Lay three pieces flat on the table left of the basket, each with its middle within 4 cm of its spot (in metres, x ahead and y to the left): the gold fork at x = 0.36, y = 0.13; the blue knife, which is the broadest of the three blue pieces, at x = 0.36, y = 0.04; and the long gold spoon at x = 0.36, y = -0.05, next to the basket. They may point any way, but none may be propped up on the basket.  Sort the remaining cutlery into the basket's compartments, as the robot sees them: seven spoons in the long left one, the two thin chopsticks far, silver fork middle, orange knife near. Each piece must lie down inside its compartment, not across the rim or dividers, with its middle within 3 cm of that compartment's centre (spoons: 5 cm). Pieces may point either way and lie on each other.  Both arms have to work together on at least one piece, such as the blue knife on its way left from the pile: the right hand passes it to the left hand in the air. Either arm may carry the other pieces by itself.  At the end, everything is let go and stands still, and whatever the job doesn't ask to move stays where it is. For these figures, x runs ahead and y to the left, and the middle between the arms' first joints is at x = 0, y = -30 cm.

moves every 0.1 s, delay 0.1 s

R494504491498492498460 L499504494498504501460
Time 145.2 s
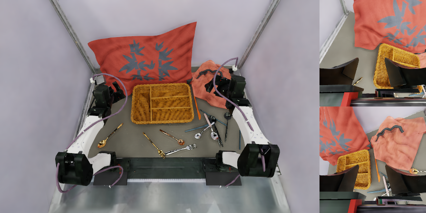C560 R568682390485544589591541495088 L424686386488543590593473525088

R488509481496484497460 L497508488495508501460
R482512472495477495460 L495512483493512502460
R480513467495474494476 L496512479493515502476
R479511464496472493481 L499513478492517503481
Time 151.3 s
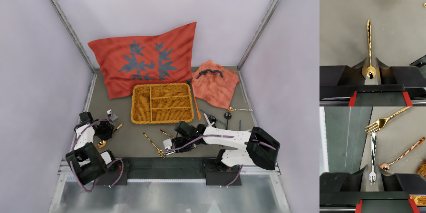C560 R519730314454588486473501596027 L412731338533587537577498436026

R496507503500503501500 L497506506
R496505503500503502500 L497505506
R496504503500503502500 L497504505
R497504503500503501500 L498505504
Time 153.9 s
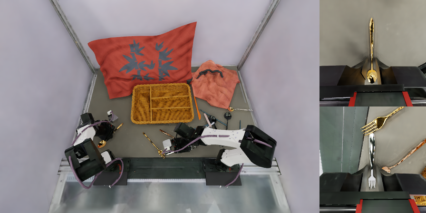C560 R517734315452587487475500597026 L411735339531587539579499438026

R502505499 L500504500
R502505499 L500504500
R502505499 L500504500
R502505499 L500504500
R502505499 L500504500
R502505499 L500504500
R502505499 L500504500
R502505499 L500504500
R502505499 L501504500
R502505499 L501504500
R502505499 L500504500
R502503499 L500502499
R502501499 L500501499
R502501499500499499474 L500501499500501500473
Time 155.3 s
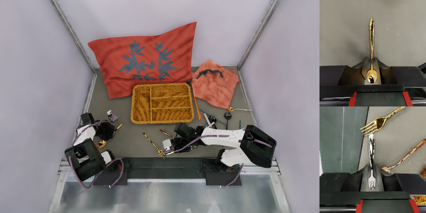C560 R517734315451587487475500597026 L411735339531587539579499439026

R502501499500499499474 L500501499500501500473
R503501498499499498484 L501501499500501500484
R504501497499500498493
R504501497499500498493
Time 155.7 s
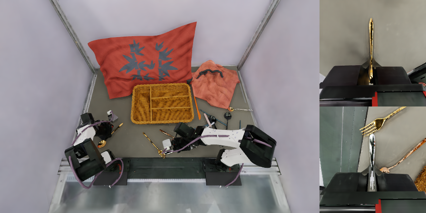C560 R517734315451586488475499597007 L411735339531587539579499439004

R504501497499499498493
R510494499 L500488500
R516488501 L500476499
R521480502 L500464499
R520472504 L498453503
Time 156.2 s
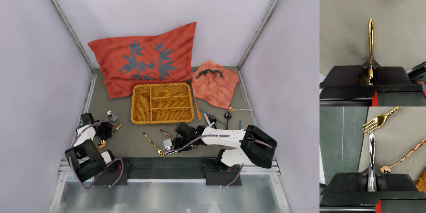C560 R521734315454588486477504597007 L412732338532587538579498439004

R510458505502498502493 L498449504
R499444506503497504493 L500451500
R491432508504497506493 L502453496
R491428507504497506493 L503453495
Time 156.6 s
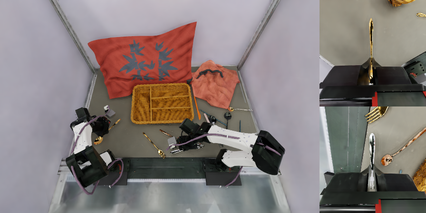C560 R525725315457589485478505597007 L411720341531586540579500439004

R495447503503498505493 L503465495
R499467501502498503493 L503477495
R500483500502498503493 L503487495
R497486502502498504493 L502490497
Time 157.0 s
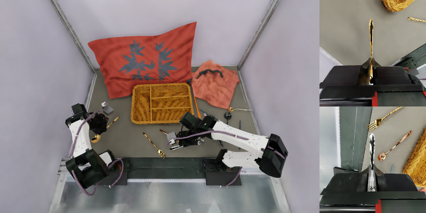C560 R525713315456589485477505597007 L411713340531587538579499439004

R493485505504498506493 L500489500
R491485507504498506493 L499490502
R491485507504498506493 L499492502
R491487506504499506493 L499496501
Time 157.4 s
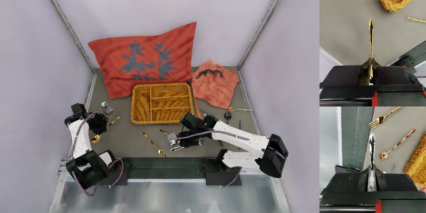C560 R525712315456589485476505597007 L411711339532587538579499438004

R495493504502499504493
R498498502
R498500501
R498501501
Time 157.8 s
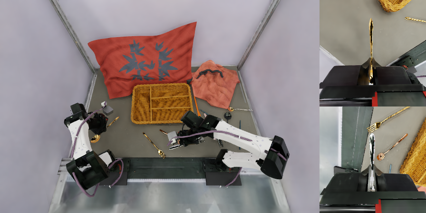C560 R524710316453587486475502597007 L411710339531587538578499438004

R498501501
hold
hold
hold
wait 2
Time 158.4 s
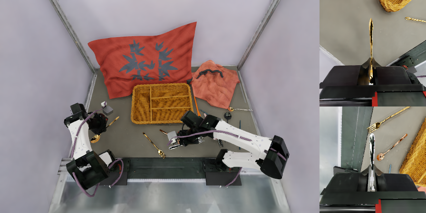C560 R524710316453587486475501597007 L411710339531587538579499438004

hold
hold
R496500514500502500493 L506500512500495500496
R493500528500503500493 L511501523500490500496
R490501542501504500493 L515501533500486500496
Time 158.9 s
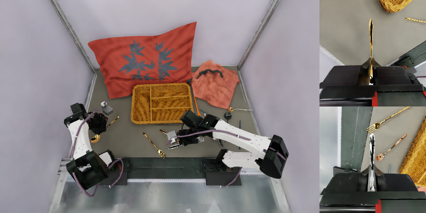C560 R523710318453587486476502597007 L412710340531587539579499439004

R492501533 L509501527500486500496
R491500532501501501493 L506501529500482501496
R491499533501500501493 L506500532501479502496
R489500541500502500493 L510500538501478502496
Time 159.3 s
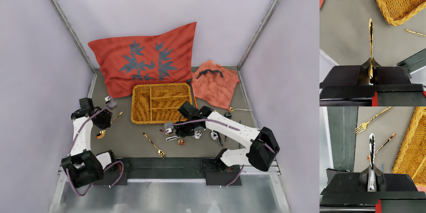C560 R520710329452587489480502598007 L417711347528587540584498445004

R494502531 L507499531502482501496
R494502529500501500493 L504499533502480501496
R493500531500501501493 L505498535503479502496
R491500540500502500493 L511499540502479502496
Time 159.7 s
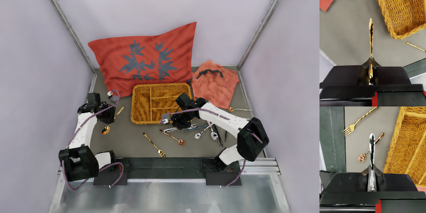C560 R516710342452587491483501599007 L421712356521588542591497459004

R494501530 L509499532503482502496
R495503528499502499493 L507498533504481501496
R496502528499502499493 L507497534504480502496
R494501537499503499493 L511497540504479502496
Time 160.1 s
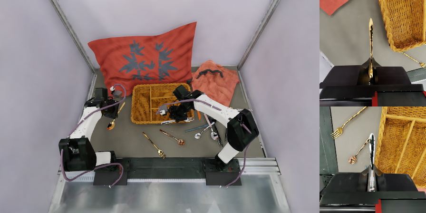C560 R512710354451587493486500599007 L425712364515589544596498471004

R497502528498503499493 L508497534504482501496
R498503526497502498493 L507500532504482501496
R498503525497502498493 L507501531504481501496
R495502534497503499493 L511502536504481502496
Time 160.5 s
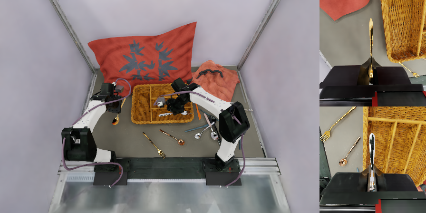C560 R510711365450587496490499599007 L428713371509589545598499482004

R499504525497503498493 L509502529504485502496
R500505524496503498493 L505509523505487501496
R499504524496502498493 L501517517505488501496
R495503533496503498493 L502526516504490501496
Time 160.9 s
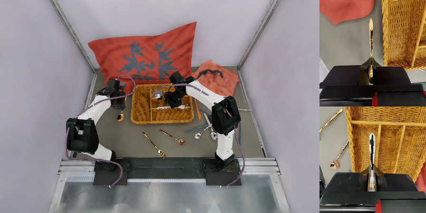C560 R507711377450586498493498600007 L431715378505589546600499493004

R499504524496503498493 L502525511503492502496
R501511519495503497493 L501535505502494502496
R502516515495503497493 L500539503503495502496
R500516517496502497493 L499540503503496502496
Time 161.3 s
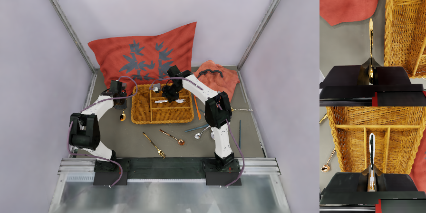C560 R503712388449586500496498600007 L431723381502588547600499497004

R502524511496502498493 L499532502502496502496
R506528502495502497493 L500519505504497501496
R507527497496501498493 L500509506505497501496
R506527496497501498493 L500508504504497501496
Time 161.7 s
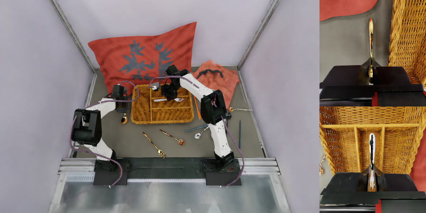C560 R502717393450586499497499600007 L431730381502589546600499498004

R506528495497501498493 L499510500502497502496
R506526496497501498493 L499511497501497502496
R506520496497501498493 L499511496500497502496
R506518496497501498493 L499510496500497502496
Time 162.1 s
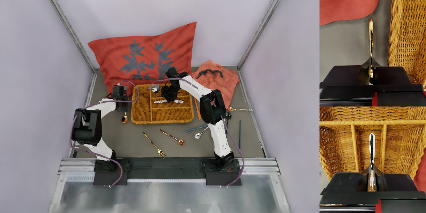C560 R502723393450586499497499600007 L432731382502587548600499498004

R507518495497501498493 L499510497500497502496
R507518494496501498493 L499509497501497502496
R508520493496501498493 L499509497501497502496
R508521493496501498493 L499509496501497502496
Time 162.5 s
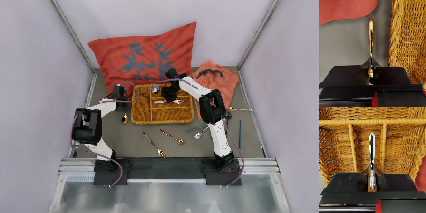C560 R502724393449586500497498600007 L432731382502587548600499498004

R508519492496501498493 L499509496500497502496
R507516493496501498493 L499508496500497502516
R507513493496501498493 L499504499501498501516
R507512493496501498493 L499502501501498500515
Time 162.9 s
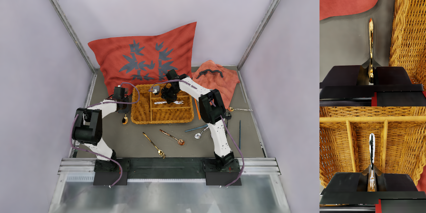C560 R502726393449586500497498600007 L432733381500588548600500499011

R507512492496501498493
R507511492496501498493
R507510493496501498493
R504506496
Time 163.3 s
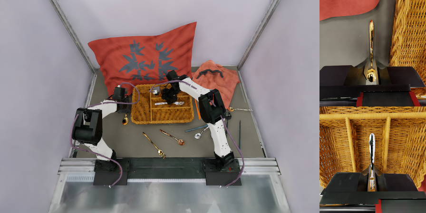C560 R503728392450587499497500600007 L432733382500587549600500500019

R502503497
R501501497 L499501498
R501501497
hold
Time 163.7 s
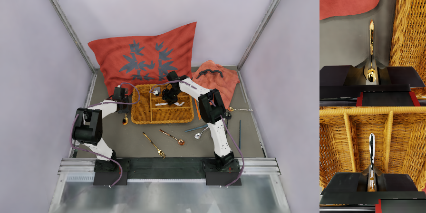C560 R504729392451587498498501600007 L431734381500587549600500501019

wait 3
R500499499500500500514
R500499499500500500511
R500499499500500500509
hold
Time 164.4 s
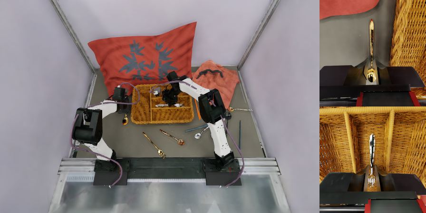C560 R504729392451587497498502600018 L431734381500587549600500501019

hold
hold
R499475500500500503500 L500485500
R499451500500500507500 L500471500
R504435499501503509500 L500457500
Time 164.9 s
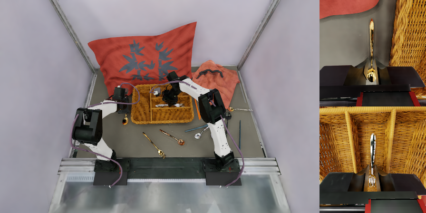C560 R504729390451587495497504600018 L431734381500588548600500501019

R508423502504506511500 L501444505
R521432495505512509504 L503445504503500500500
R530447490505517506500 L505454498
R529468487503516504500 L504469493498499500500
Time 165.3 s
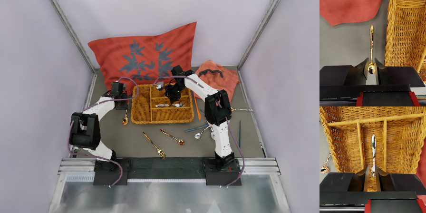C560 R509714389445584499504504600019 L431721382500587550600500501019

R530483490503518502500 L508475487498497500500
R531490495505520501500 L511476485499495500500
R530492496506519500500 L512475487500495500500
R534487499508520499500 L514477486501493500506
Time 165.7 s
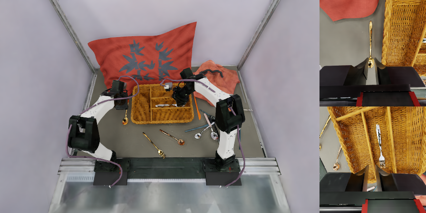C560 R521713379446584504522510597021 L434716377498589546600500503019

R536484502509522500500 L515481484501491500506
R533486503509520499500 L514485484501491500505
R537489500508521499500 L516487480500490500500
R537490500508522498500 L516491476499488500500
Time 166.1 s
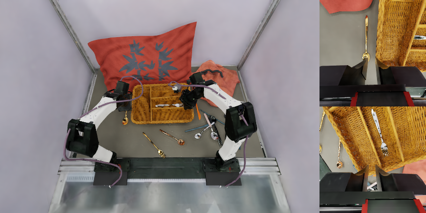C560 R531711375448584515539507592021 L440713373496589546600500508025

R535491499507520498500 L514493476498489500500
R537490499507521498500 L515495473498488500500
R539490499507522498500 L514497471498487501500
R536493499506520497500 L512498472498488501500
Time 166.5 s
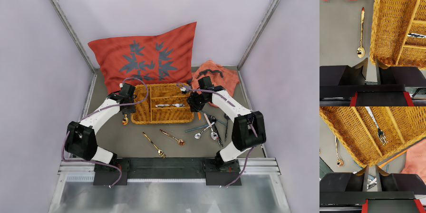C560 R542711370453585525556507583021 L446712366493589544599499516025

R539493497506521497500 L513498470497487501500
R540493497506522497500 L512498470497486501500
R538494496505520497500 L511498473498487501500
R540493495505521497500 L512497472498487501500
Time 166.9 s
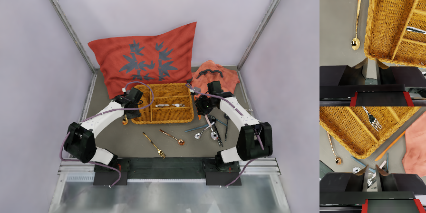C560 R553711365460585533571506570021 L453713358490591541597500524025

R541494494505521496500 L512496471498486501500
R538497493504520496500 L510496474499487501500
R541497492503520496500 L511495473499487501500
R542497490503521496500 L512494474499486501500
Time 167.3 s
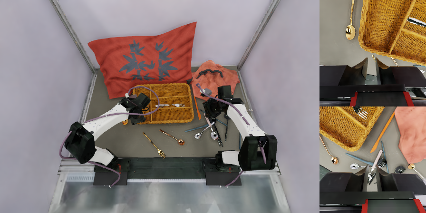C560 R563711361467585540582505558021 L458713351488592538595500532025

R540498490502519496500 L511494476499487502500
R541498487501520496500 L512493477499488502500
R542498486501520496500 L512493480499487502500
R539499487500519496500 L510494483500488502500
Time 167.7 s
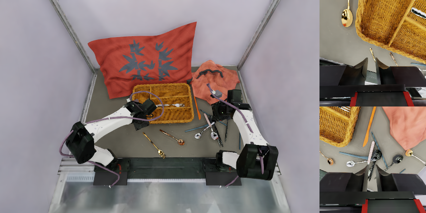C560 R575711356477585547592504539021 L464713343485593535591499541025

R541500485500520496500 L510496483500489502500
R542499485500520496500 L509497482500489502500
R539500486500518496500 L508497484500490502500
R541500484500518496500 L509498484499490502500
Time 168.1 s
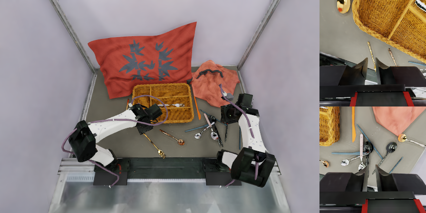C560 R587711351487586550598504519021 L469714337483593532588499548025

R541501483499518496500 L510499483499490502500
R537502485500516496500 L509499485499491502500
R538505485500515496500 L510501483499491502500
R536507486500514496500 L509502483499491502500
